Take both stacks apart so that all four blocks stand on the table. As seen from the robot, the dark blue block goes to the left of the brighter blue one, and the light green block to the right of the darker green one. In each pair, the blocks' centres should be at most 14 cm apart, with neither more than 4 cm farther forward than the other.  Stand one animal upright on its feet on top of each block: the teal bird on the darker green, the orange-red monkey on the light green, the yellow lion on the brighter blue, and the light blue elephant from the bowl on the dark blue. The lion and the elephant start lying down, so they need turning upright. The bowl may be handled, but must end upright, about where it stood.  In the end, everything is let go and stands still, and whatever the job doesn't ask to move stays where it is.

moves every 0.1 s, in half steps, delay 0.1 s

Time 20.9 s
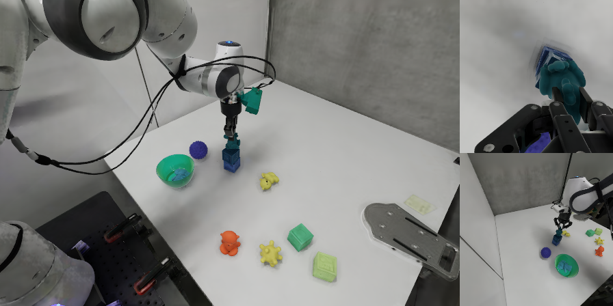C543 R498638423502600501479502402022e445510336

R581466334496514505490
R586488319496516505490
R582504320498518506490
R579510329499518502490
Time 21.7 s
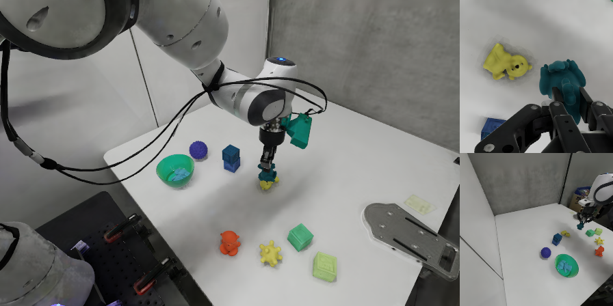C543 R528637377501600498463498407022e452504319

R580530354502518501490
R579542363504516501490
R571550385503514503490
R565554404503512503490
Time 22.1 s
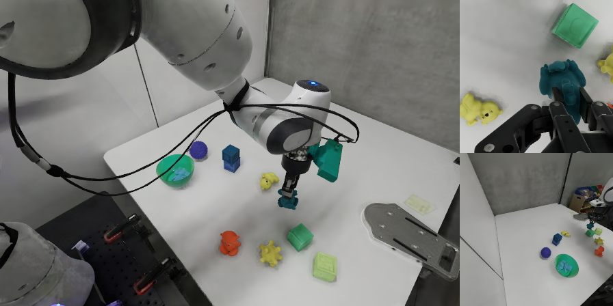C543 R541641353501600496455497411022e456505312

R554554435504508501490
R546554455504504501490
R531554478
R521552492
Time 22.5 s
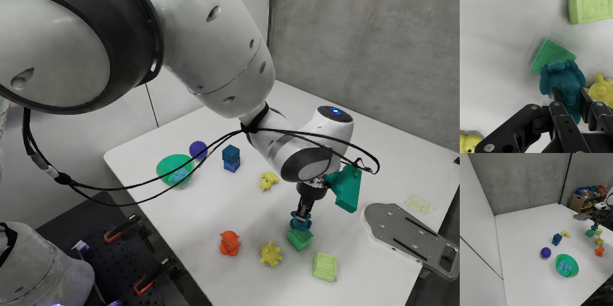C543 R549650340500600496452497412022e462511308

R515544500
R510538503
R508530502
R508524502
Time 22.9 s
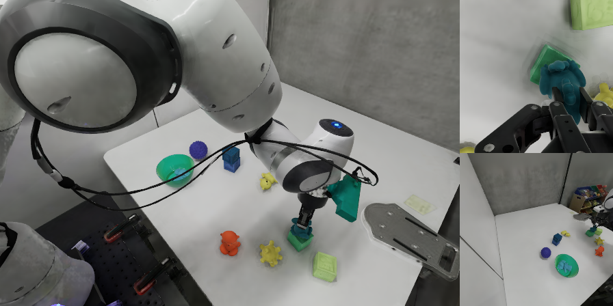C543 R550655339500600496452497412022e465515309

R508516502
R508510500
R506504500
R506502500
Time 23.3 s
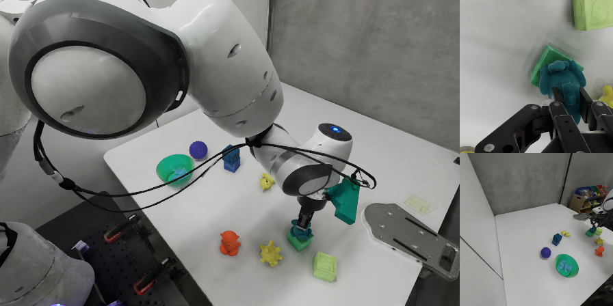C543 R550657340500600497452497412022e466516309

R504502499
R504502499
R504502501
hold
R501502504
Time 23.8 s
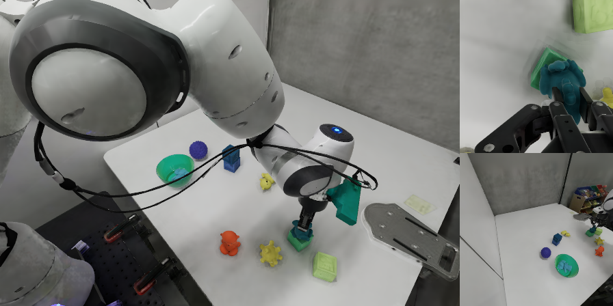C543 R551657339500600497452497413022e466517309

R498502506
R498500506
R498500506
R498500506
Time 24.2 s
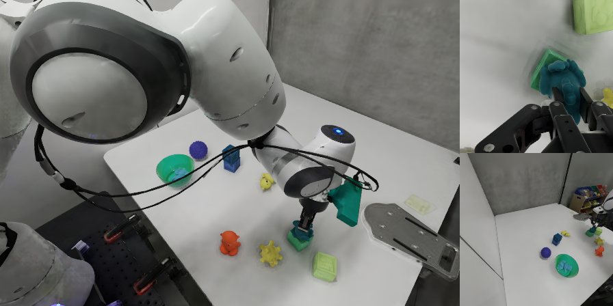C543 R551658339500600498451498413022e467517308

R497502503
hold
hold
hold
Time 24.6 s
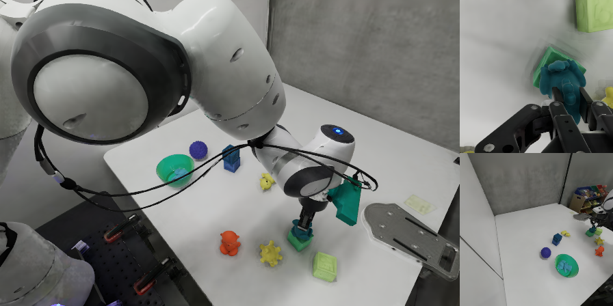C543 R551658340500600498452498413022e467517308

R499500498500500500532
R499500498500500500532
R499500498500500500532
R499500498500500500524
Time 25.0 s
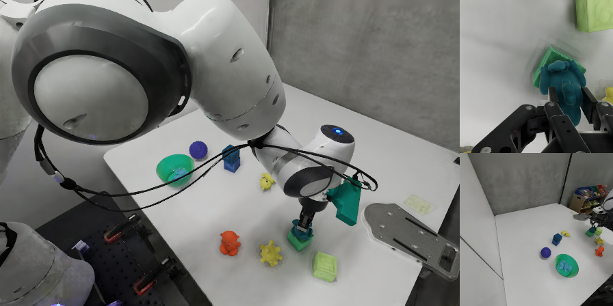C543 R551658340500600498451498413035e467517308

R501480498500500500514
R500462500500500500505
R490434499
R477406500
